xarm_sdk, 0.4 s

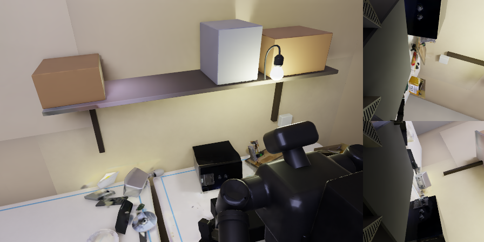R 156 -126 135, 61 78 -14, 73 -62 -28, 108. L 168 119 137, 57 -81 -13, -77 -58 28, 108. Camera -503 522 1060, 84 -23 -48, -29 -96 -4
right.set_servo_cartesian([156.4, -125.6, 134.9, -115.9, -71.9, -13.3])
right.set_gripper_position(850)
left.set_servo_cartesian([167.9, 118.9, 137.3, 115.2, -72.1, 10.8])
left.set_gripper_position(850)

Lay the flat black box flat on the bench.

right.set_servo_cartesian([136.8, -118.4, 110.1, -113.4, -73.2, -15.0])
left.set_servo_cartesian([143.7, 112.7, 109.0, 112.7, -73.2, 11.2])
